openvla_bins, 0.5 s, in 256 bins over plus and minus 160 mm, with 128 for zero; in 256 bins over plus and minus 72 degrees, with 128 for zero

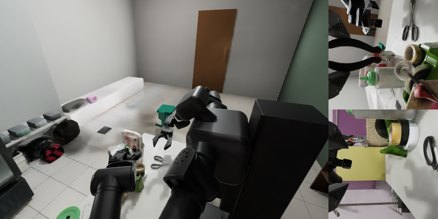R -31 240 971, -36 56 -75, 93 17 -32, 68. L -174 222 807, 6 -7 100, -100 1 7, 65. Camera 836, 0 -89 -45

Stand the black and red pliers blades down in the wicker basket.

131 121 137 128 128 128 162 52 102 91 99 102 111 80
